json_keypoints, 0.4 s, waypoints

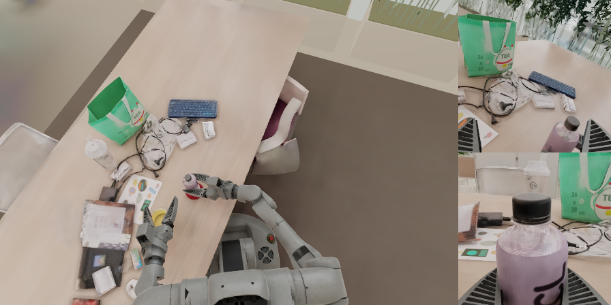R 494 167 103, 39 85 -35, 92 -40 5, 70. L 353 258 272, 93 -1 -37, 11 -95 30, 119. Camera -6 8 1378, 45 -3 -89, -10 -99 -2
{"right": {"points": [447.1, 64.3, 145.0, 452.5, 184.6, 101.2, 534.9, 148.9, 105.7]}, "left": {"points": [241.5, 260.0, 316.3, 360.4, 192.7, 292.6, 345.4, 324.1, 250.5]}}

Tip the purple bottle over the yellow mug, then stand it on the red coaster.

{"right": {"points": [449.3, 62.1, 136.1, 473.1, 175.0, 94.9, 518.1, 154.8, 95.3]}, "left": {"points": [241.5, 260.0, 316.3, 360.4, 192.8, 292.6, 345.4, 324.0, 250.6]}}
